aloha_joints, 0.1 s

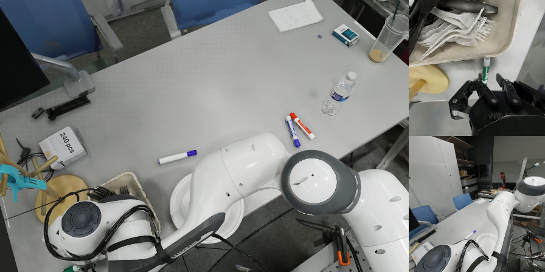R joints -11 82 67 -92 -78 131 -6, 513 511 35, 2 30 -95, -99 13 2, 48. Camera 277 276 934, 40 -24 -89, -53 -85 0
[-0.192, 1.422, 1.173, -1.600, -1.367, 2.278, -0.110, 0.54]

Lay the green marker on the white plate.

[-0.149, 1.434, 1.137, -1.552, -1.379, 2.312, -0.114, 0.54]
